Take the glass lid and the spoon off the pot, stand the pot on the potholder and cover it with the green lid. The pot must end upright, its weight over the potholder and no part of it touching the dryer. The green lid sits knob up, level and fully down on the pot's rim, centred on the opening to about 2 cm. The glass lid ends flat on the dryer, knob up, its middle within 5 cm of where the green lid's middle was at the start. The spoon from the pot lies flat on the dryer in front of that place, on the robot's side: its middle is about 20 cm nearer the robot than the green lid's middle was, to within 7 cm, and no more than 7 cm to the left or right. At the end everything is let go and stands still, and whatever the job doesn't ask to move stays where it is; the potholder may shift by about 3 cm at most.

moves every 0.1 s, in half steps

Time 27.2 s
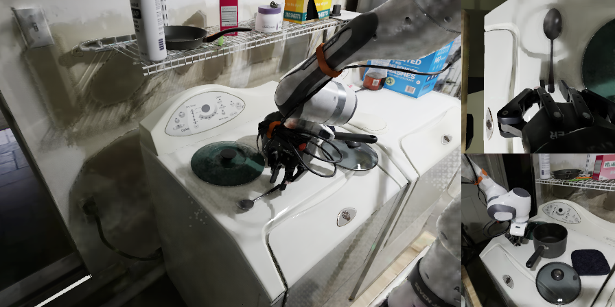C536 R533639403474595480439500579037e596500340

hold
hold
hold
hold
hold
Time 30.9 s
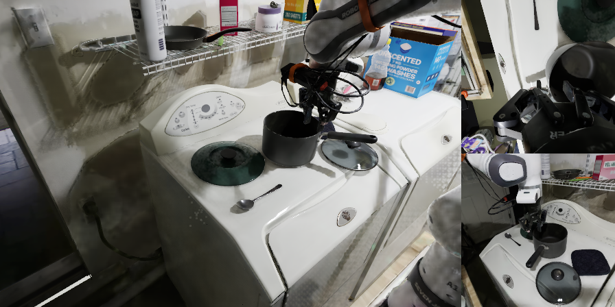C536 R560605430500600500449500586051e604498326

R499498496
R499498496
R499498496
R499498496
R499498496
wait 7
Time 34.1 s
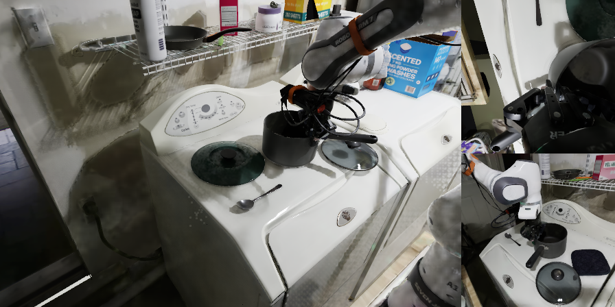C536 R560619429500600499448501586013e602498331

R498510513503500500487
R498510510500500500495
R498510507499498499495
R500510506499498499495
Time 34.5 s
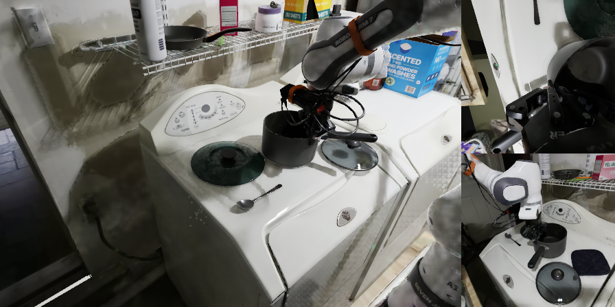C536 R560619430499600500448499586004e602498331

R500510506
R500510506
R500510506
R500510506
R500462506503500500495
R500414506507500505495
R500414506507500505495
R500418503506500503495
R499432501
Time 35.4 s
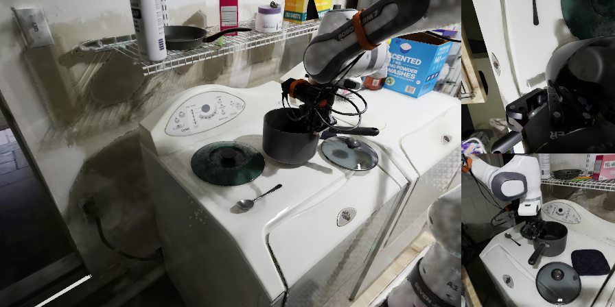C536 R560615431499600502448498585005e603498329

R497446500
R496452501
R497456503
R497458503
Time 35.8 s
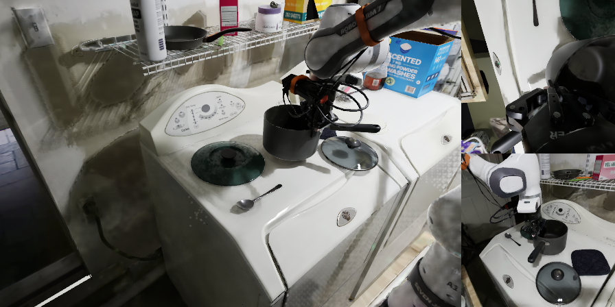C536 R560612431499600502448498585005e603498328

R496468501
R497482500
R499496499
R499506499
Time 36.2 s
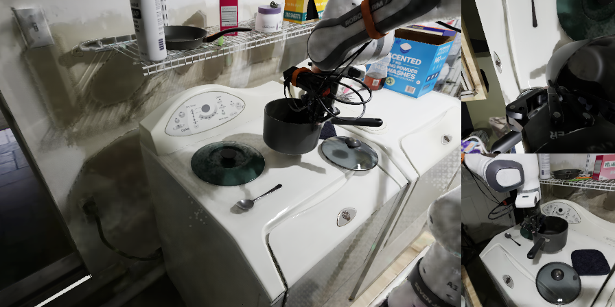C536 R560607431498600504448496585005e604498325

R497510500
R497510500
R499510501
R499508501
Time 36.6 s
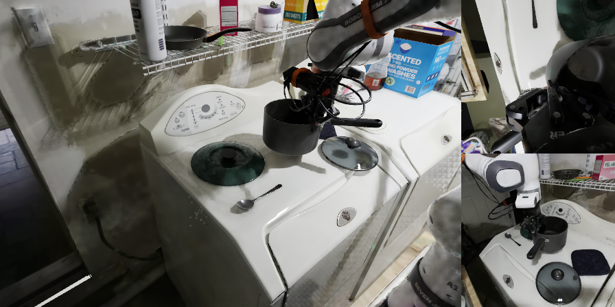C536 R560608430498600503448496585005e604498325

R499506501
R500504503
hold
hold
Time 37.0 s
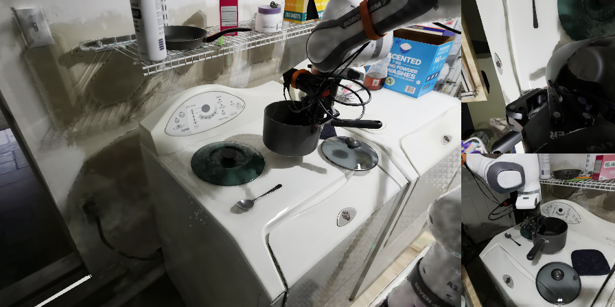C536 R560609430498600502448497586005e604498326

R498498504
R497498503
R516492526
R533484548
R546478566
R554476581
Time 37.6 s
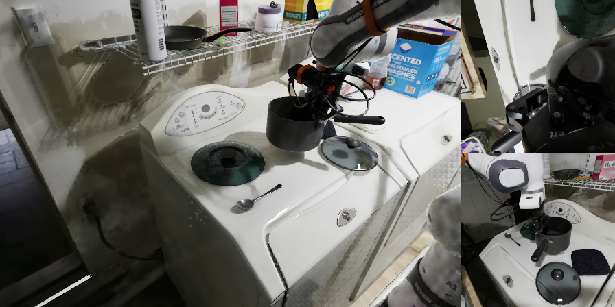C536 R565606436497600504448495586005e604498327

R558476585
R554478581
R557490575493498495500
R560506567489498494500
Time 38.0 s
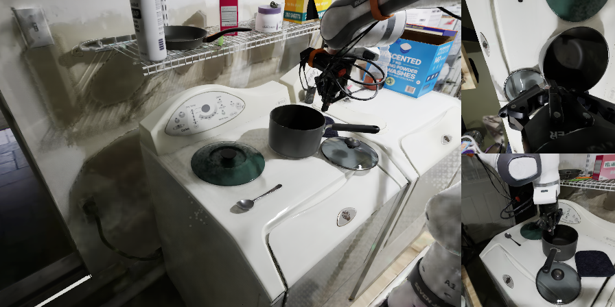C536 R573599449495599509449490585000e604498332

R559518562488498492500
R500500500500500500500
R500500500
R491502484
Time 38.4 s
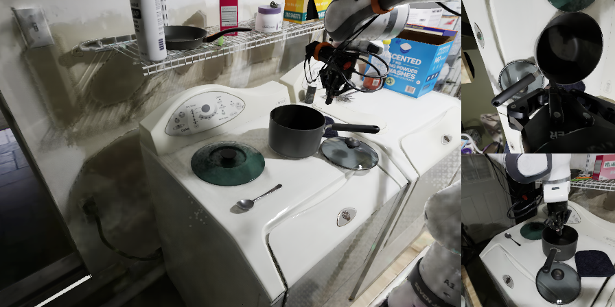C536 R576597455494599510449488585000e604499335

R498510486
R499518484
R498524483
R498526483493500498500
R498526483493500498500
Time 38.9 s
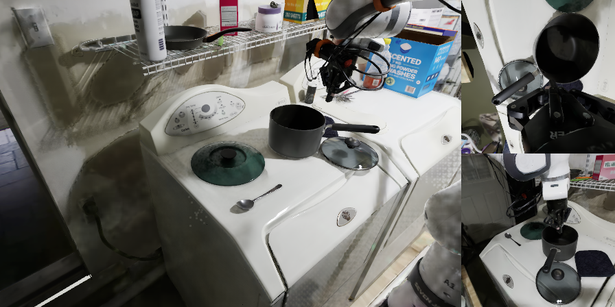C536 R576595455494599511449487585000e604499334

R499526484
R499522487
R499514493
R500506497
